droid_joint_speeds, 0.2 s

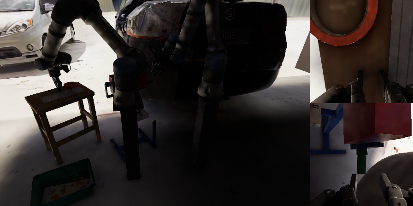R joints -34 -104 -150 14 87 -62, 368 24 637, 34 38 -86, 81 34 47, 36. L joints -32 -135 -96 -34 88 116, 473 745 515, 7 5 -100, -85 -52 -9, 26. Camera -888 276 1096, 85 -18 -49, -20 -98 0

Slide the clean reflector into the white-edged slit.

[0.00, 0.00, 0.00, 0.00, 0.00, 0.00, 0.59, 0.03, 0.05, -0.12, 0.07, 0.00, 0.03, 0.71]
